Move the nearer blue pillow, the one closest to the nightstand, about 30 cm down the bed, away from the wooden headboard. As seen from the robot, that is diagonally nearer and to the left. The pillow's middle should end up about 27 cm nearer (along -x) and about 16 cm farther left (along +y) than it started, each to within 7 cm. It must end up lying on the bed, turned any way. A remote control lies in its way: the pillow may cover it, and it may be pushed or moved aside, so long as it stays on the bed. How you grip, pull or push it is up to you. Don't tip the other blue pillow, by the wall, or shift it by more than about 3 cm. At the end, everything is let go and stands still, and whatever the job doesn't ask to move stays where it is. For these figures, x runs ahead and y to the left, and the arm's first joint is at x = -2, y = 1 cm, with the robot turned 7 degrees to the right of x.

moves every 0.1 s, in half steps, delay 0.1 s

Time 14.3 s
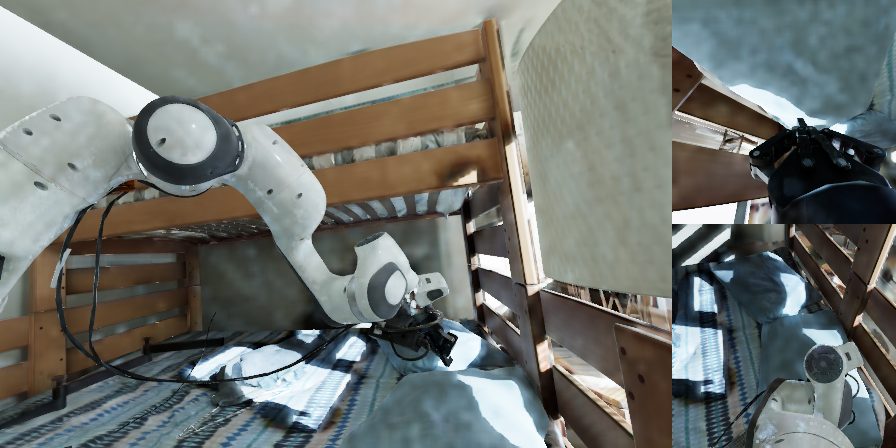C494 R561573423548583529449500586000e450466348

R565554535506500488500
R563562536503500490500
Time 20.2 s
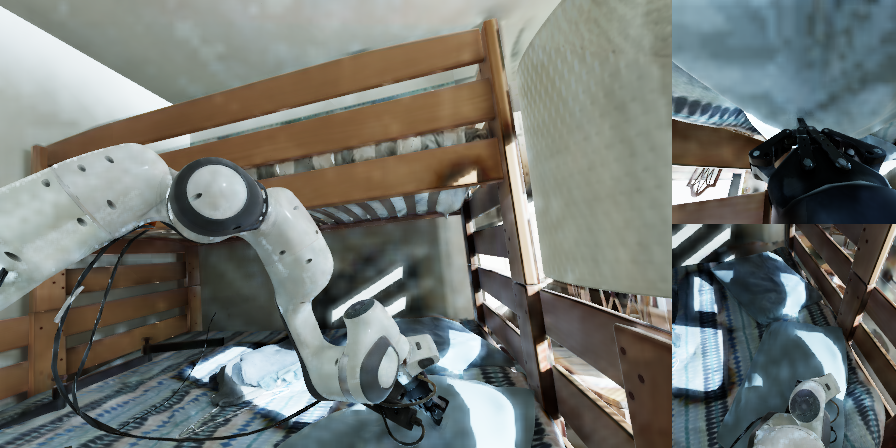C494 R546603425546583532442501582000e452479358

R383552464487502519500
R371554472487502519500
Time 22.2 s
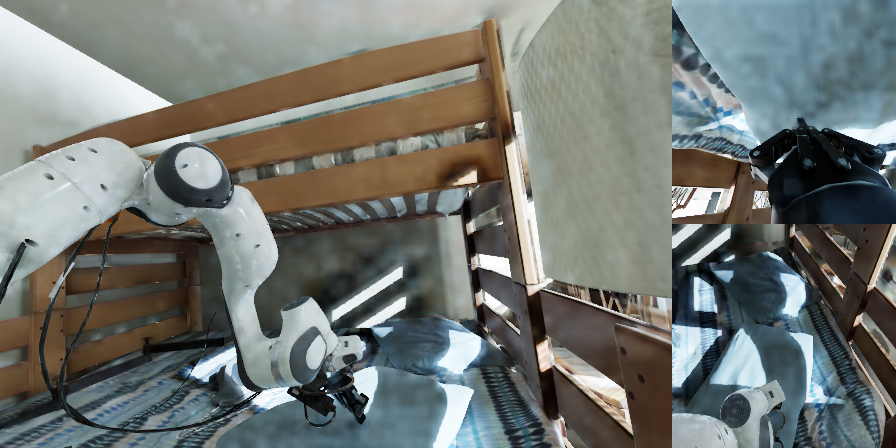C494 R505606439536589529437500578000e432468375

R361580474484502519500
R371578472486502518500
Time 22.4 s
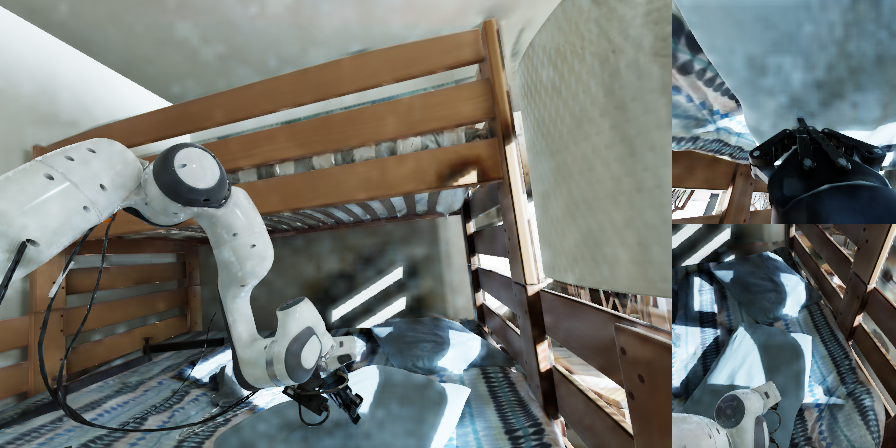C494 R501607441536589529437500577000e429467376

R379578466486502518500
R372578466484504519500
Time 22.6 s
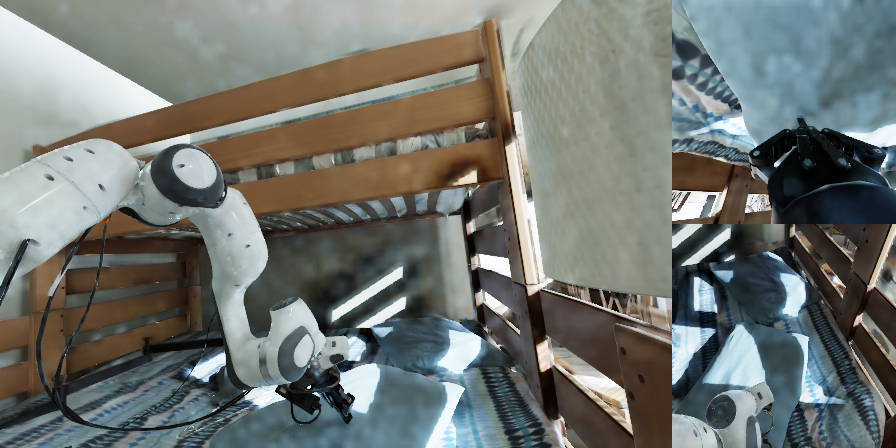C494 R497607443535589529436500577000e427467377

R388576460486504518500
R371578467484504519500
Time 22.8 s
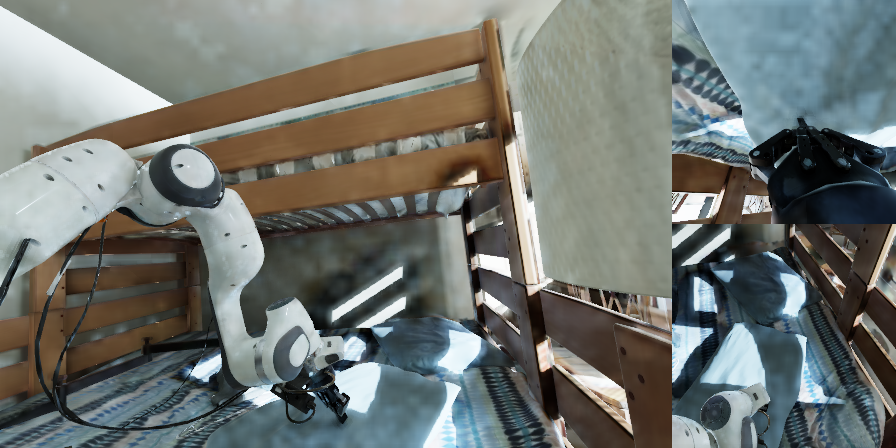C494 R494608444534590529436500577000e425467378

R384576462484504519500
R382578462484502519500
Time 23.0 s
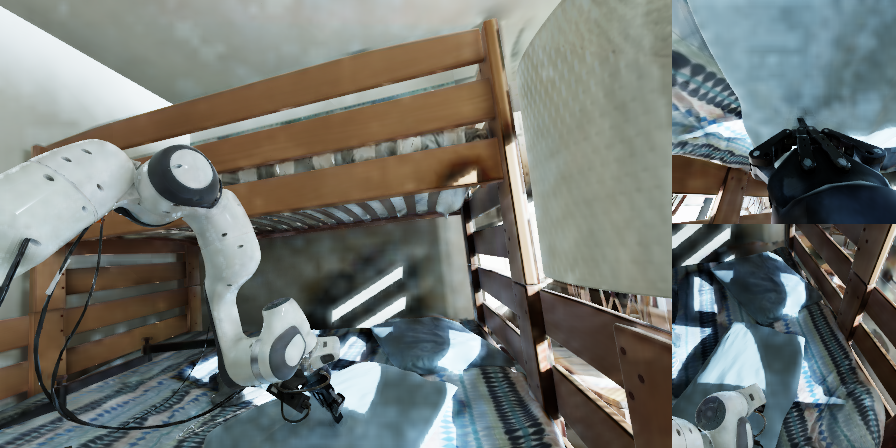C494 R491608445534590529436500577000e424466379

R392532457484504519500
R405488453483504517500
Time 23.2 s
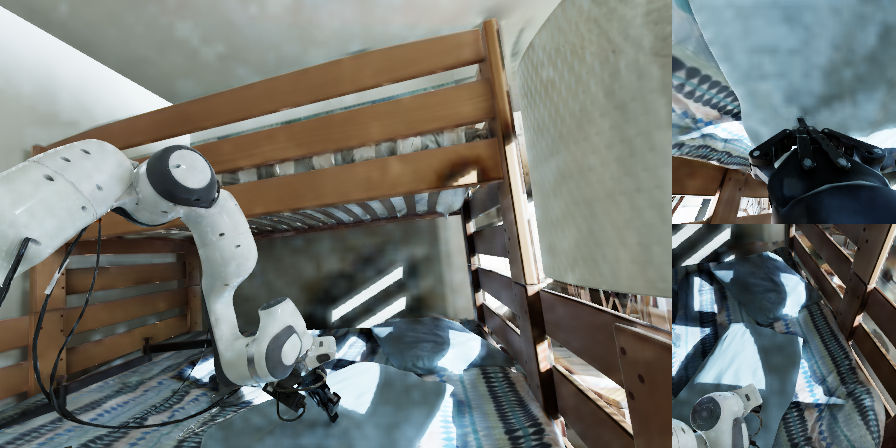C494 R488607446532590528435500576000e422465379

R410440447484504516540
R419396445488506514540
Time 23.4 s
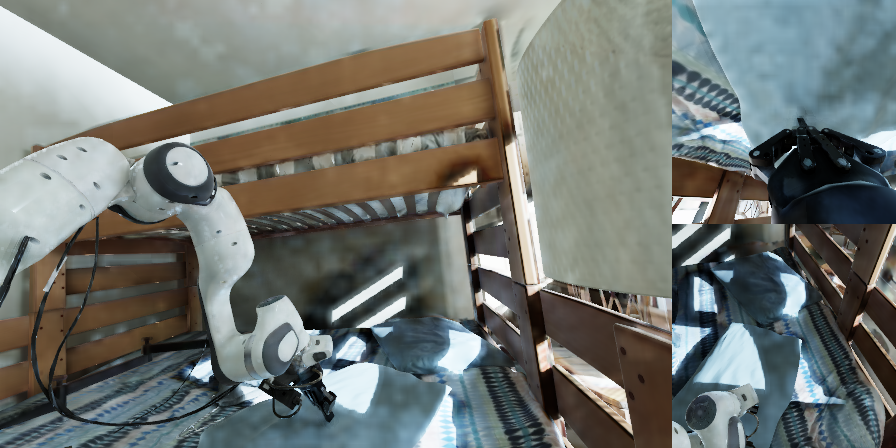C494 R485606445531592525435501576003e420462379

R426358442494506512540
R448372451499506508540
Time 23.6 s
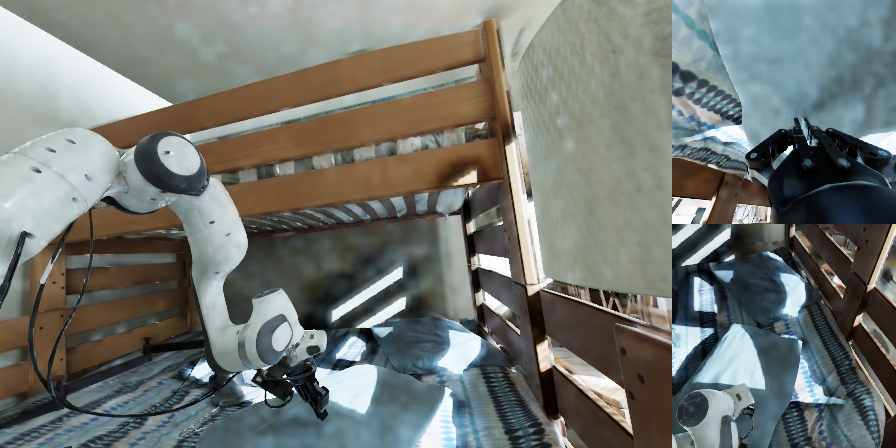C494 R480601444529593522435502576020e418457375

R454356447499506506540
R450356440499504506540
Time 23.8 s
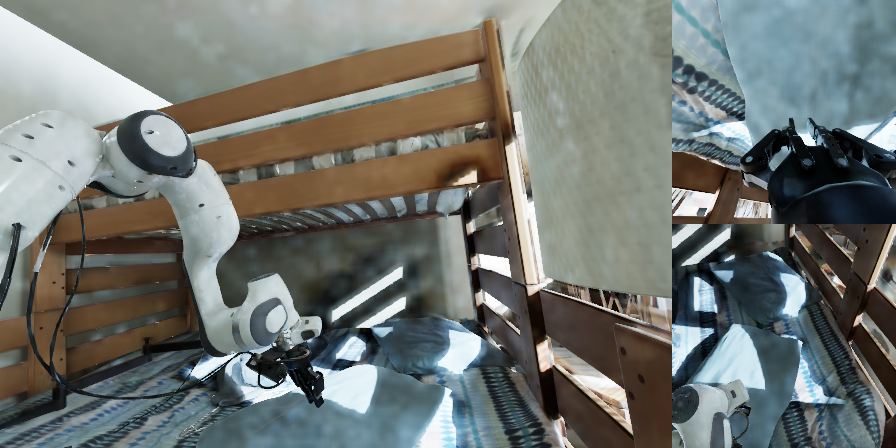C494 R478590442528594522436501577042e414448369

R441346434500504503540
R450378440500502503540
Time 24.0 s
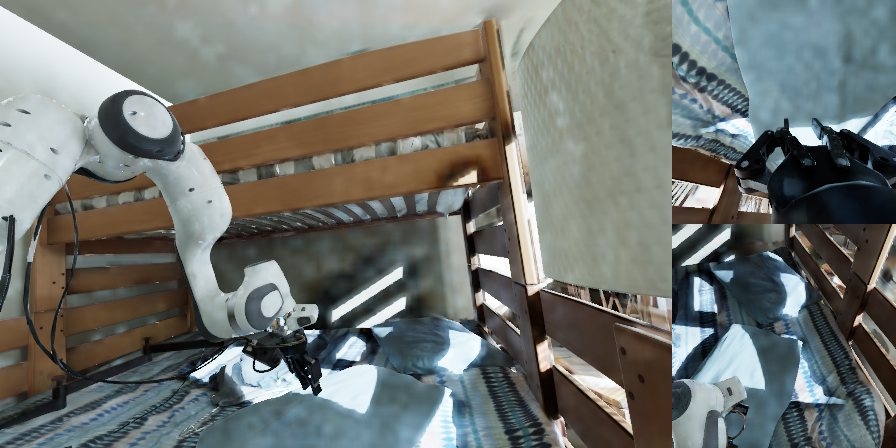C494 R476583441527594522436501577054e411444365

R459416446500502503532
R469454453500502503524
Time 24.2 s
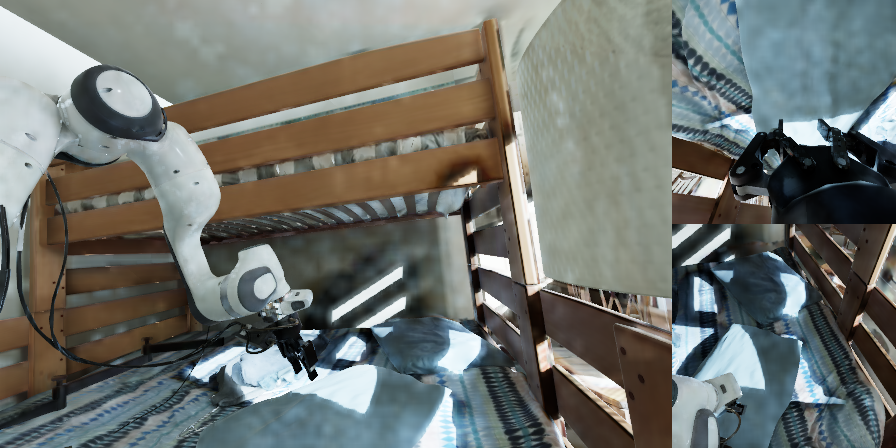C494 R473575439527594522436501577072e408439359

R482478461501502502515
R487488468500502500507
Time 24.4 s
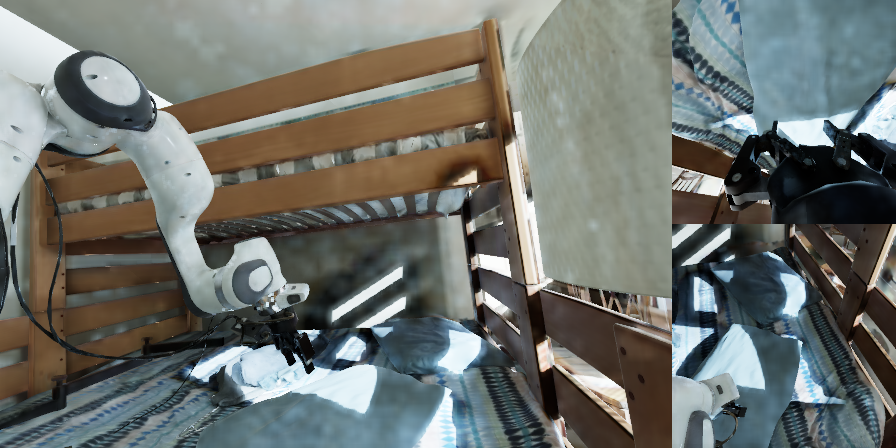C494 R472574438526594522436500577088e407437357

R490486473
R492484479
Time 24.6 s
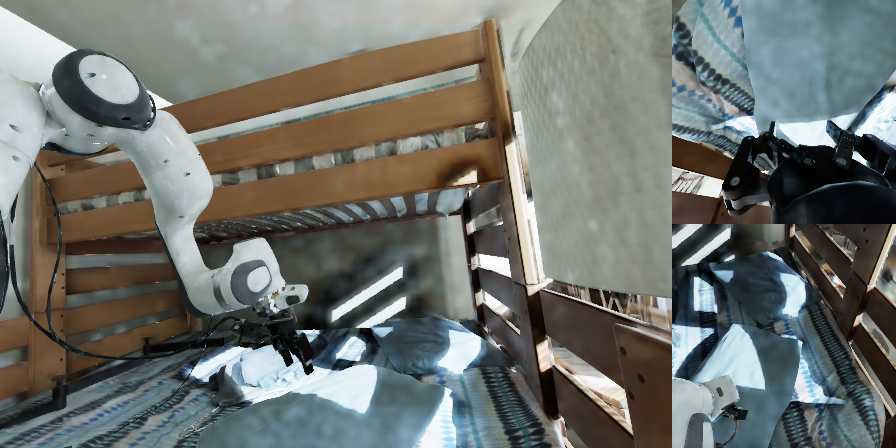C494 R472574436526594521436501577087e407437356

R493482487
R494486495
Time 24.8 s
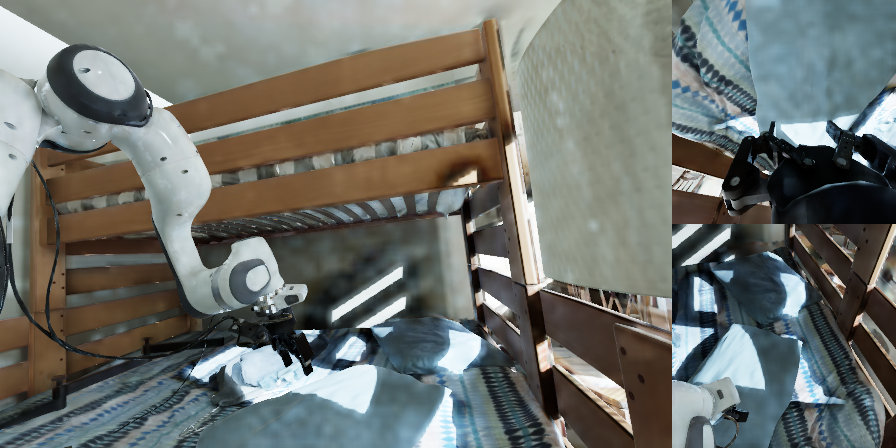C494 R472573434527594521436501577087e406436355

R497494500
hold
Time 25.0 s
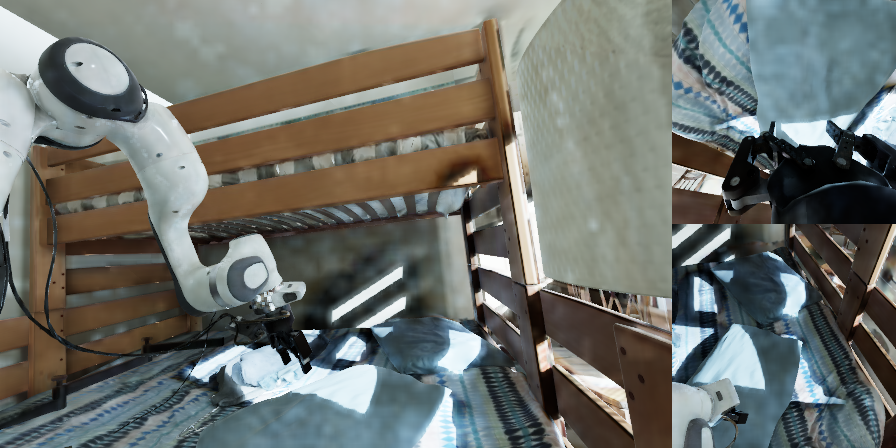C494 R471572434527594521437500577087e406435354

R502504503
R504506505
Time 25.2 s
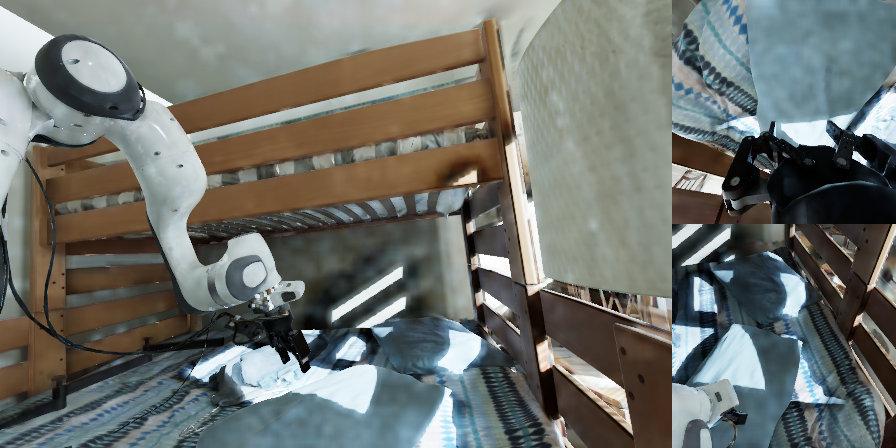C494 R471572434527594521437500578087e405435353

R504504505
R504504505
R505506504
R505506504
R505506504
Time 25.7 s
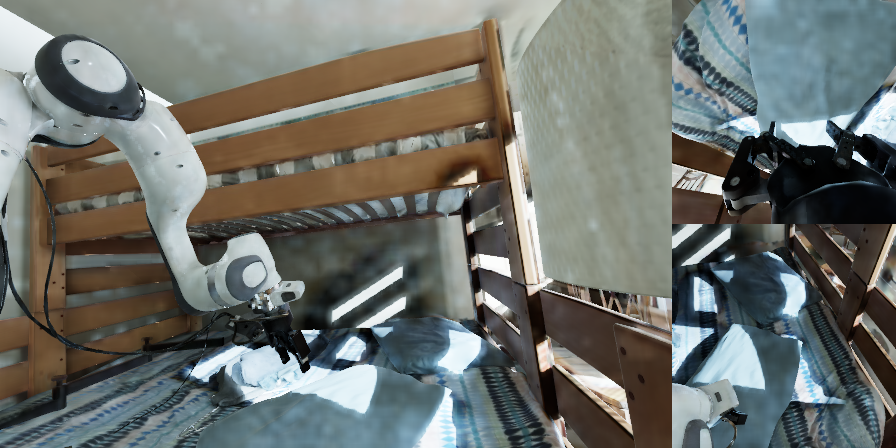C494 R471572434527594522437500578087e405435353

R504504505
R504502505
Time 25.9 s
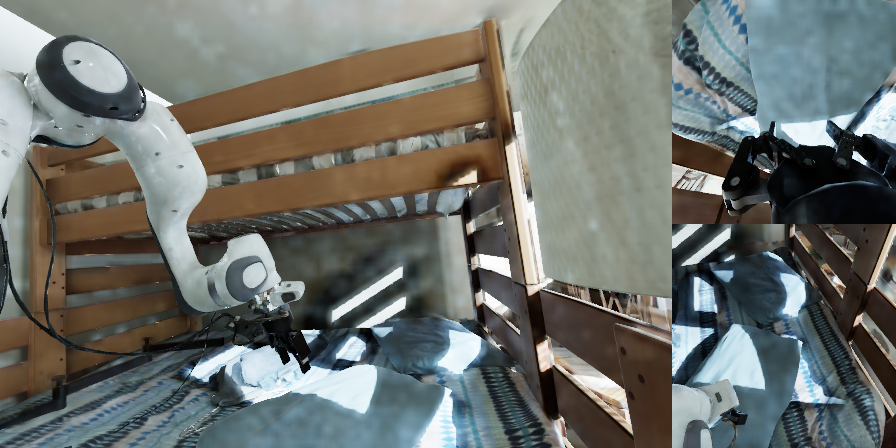C494 R471572434527594522437500578087e406435354

R504500505
R504500505
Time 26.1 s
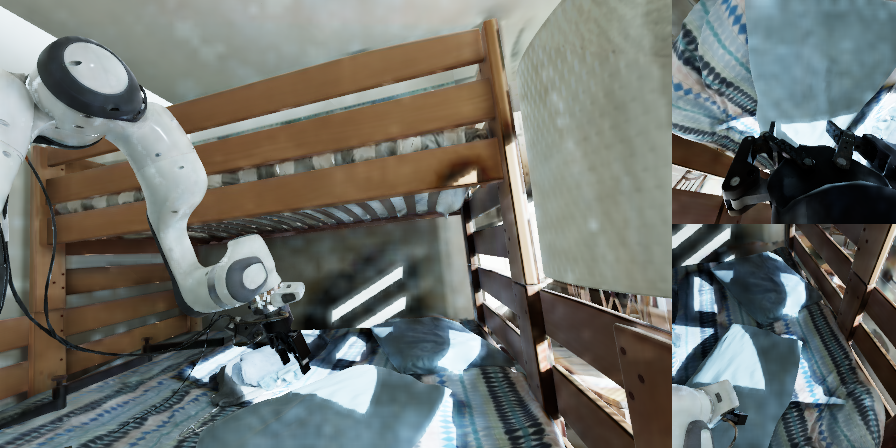C494 R471572434527594522437500578087e406435354

R504500505
hold
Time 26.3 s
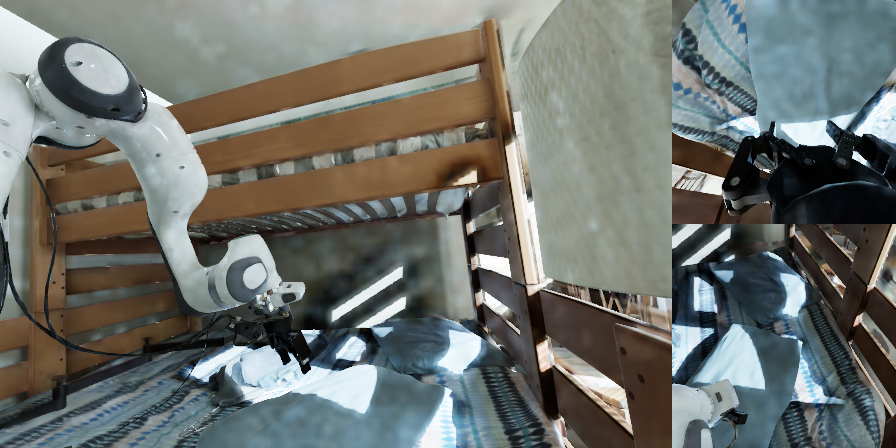C494 R471572434527594522437500578087e406435354

hold
hold
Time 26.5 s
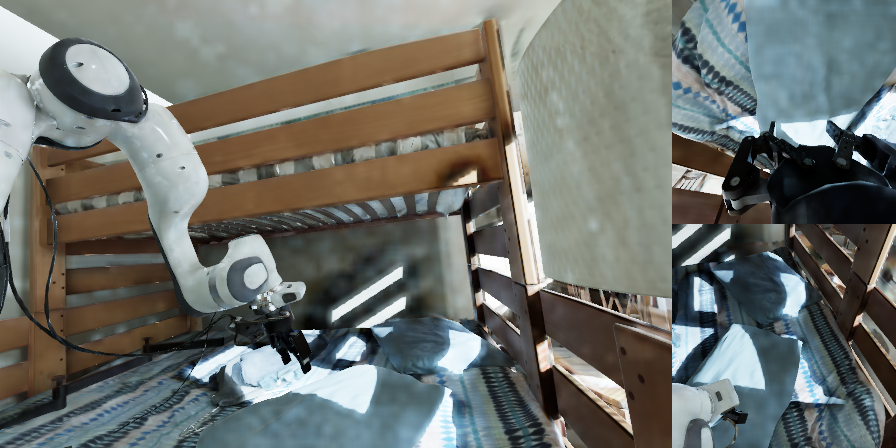C494 R471572435527594522437500578087e406436354

hold
hold
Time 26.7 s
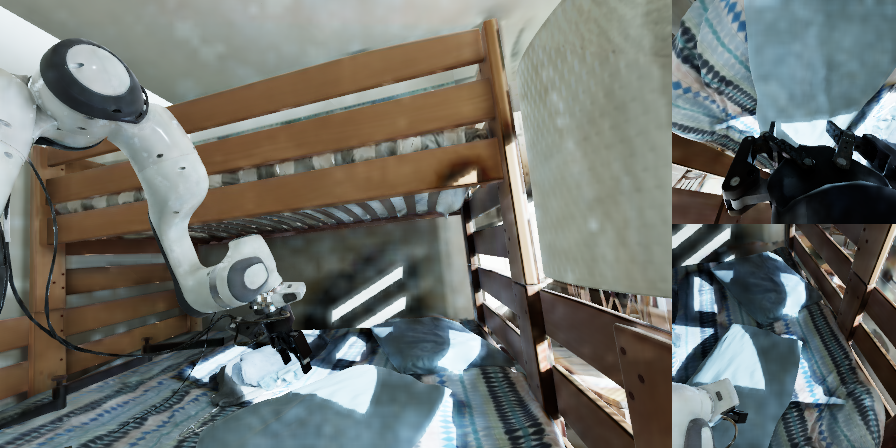C494 R471572435527594522437500578087e406436354

hold
hold
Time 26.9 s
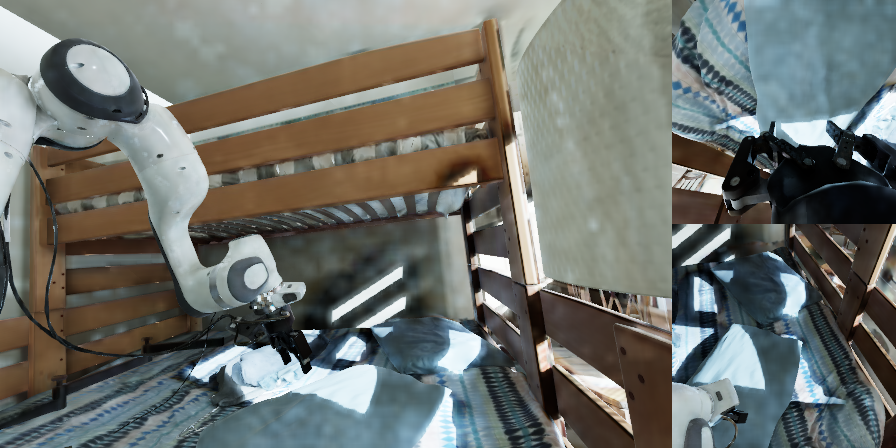C494 R471572435527594522437500578087e406436354

hold
hold
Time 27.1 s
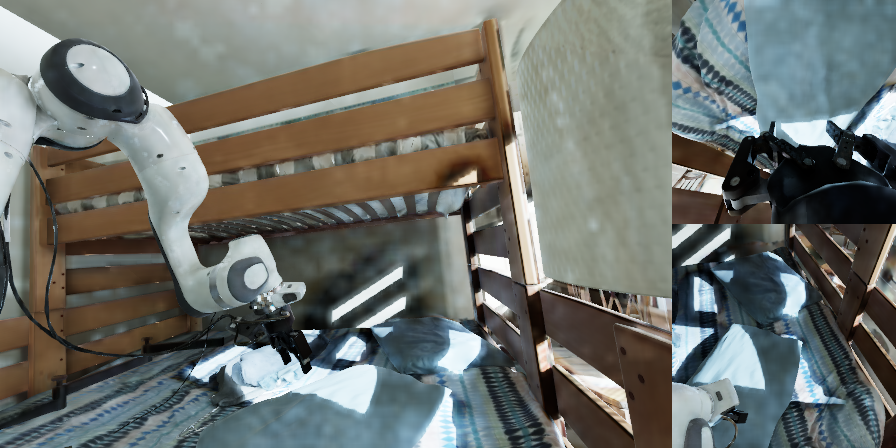C494 R471572435527594522437500578087e406436354

hold
hold
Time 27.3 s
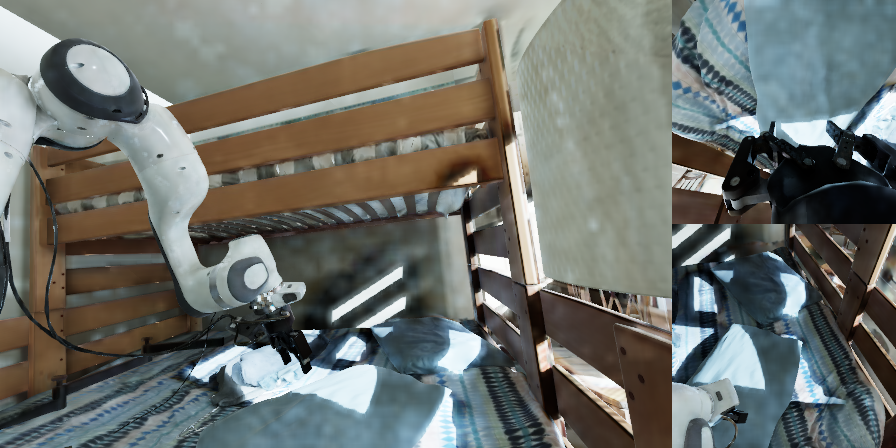C494 R471572435527594522437500578087e406436354

hold
hold
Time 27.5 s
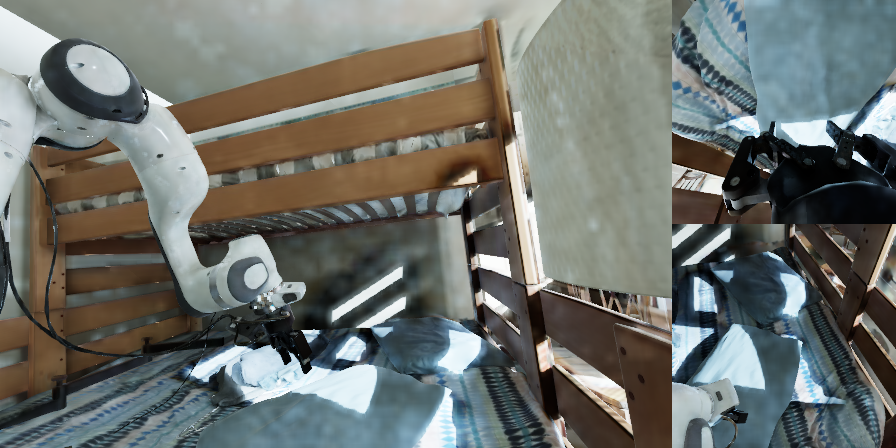C494 R471572435527594522437500578087e406436354

hold
hold
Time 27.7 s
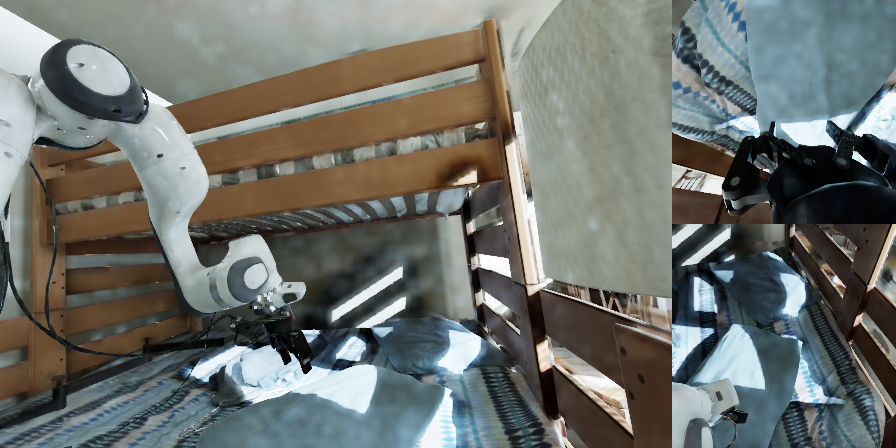C494 R471572435527594522437500578087e406436354

done
